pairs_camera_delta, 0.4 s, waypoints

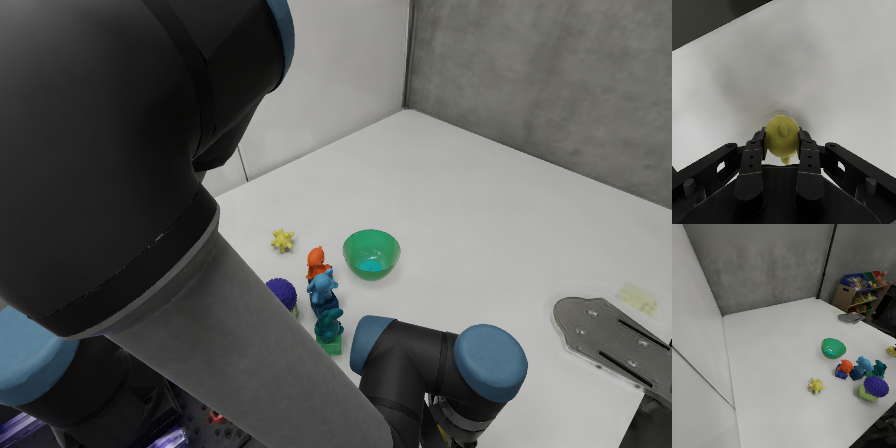R 187 359 567, 5 73 68, -30 -64 71, 31. Camera 728, -5 -73 -68

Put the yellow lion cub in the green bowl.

position x=-43 y=-155 z=+51 rotation rx=+0.0 ry=-0.2 rz=-0.1 grip=-30
